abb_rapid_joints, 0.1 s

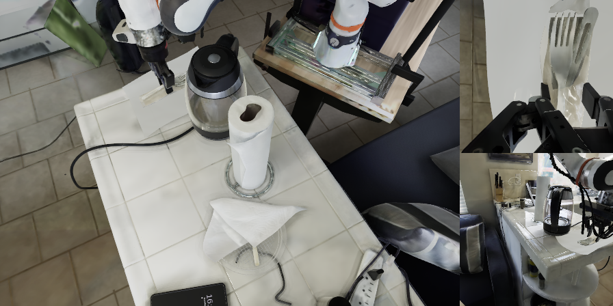R joints -25 29 -8 -94 12 121 -18, 594 -325 20, 5 12 -99, 34 93 13, 40. Camera 966 168 725, -37 -26 -89, -57 82 1
MoveAbsJ [-24.7,28.8,-7.5,-93.8,12.4,121.2,-17.8], vmax, fine, tool0;
g_MoveTo 39.8;

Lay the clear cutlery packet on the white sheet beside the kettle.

MoveAbsJ [-24.8,28.9,-7.5,-93.2,12.6,120.4,-17.9], vmax, fine, tool0;
g_MoveTo 61.9;
